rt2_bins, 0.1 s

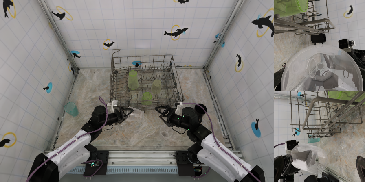R 206 -101 208, 55 77 -32, -8 -34 -94, 95. L 207 72 203, 41 -88 -24, -10 -31 95, 82. Camera -171 15 971, 57 2 -82, 0 -100 -2

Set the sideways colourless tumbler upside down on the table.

0 128 132 133 136 125 127 1 129 128 130 123 132 130 50
